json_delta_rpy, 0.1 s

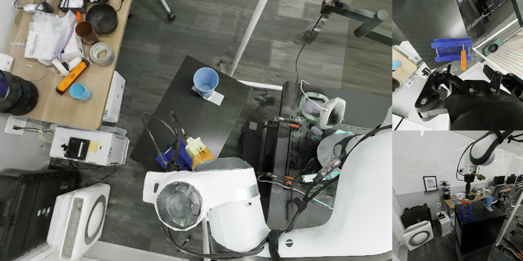R 523 210 231, 0 1 -100, -77 64 1, 88. Camera 513 133 906, 3 -12 -99, -98 -21 0

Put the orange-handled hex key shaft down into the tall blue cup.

{"arm": {"position": {"x": 0.8, "y": 1.5, "z": -2.7}, "rotation": {"roll": -0.2, "pitch": 0.0, "yaw": 0.6}}}
